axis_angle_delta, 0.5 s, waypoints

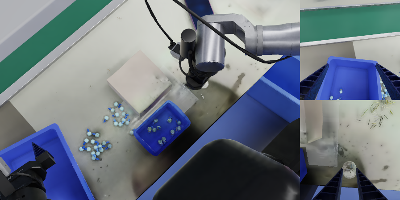R 283 -315 51, 0 0 -100, 14 -99 0, 31. L 439 211 221, 81 -14 -58, -15 -99 3, 103. Camera 160 17 1104, 17 -16 -97, -69 -73 0

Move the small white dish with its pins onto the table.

right position: -1.0 -1.1 -3.8; rotation: 0.24 0.94 -0.22 0.6; gripper: 3.0
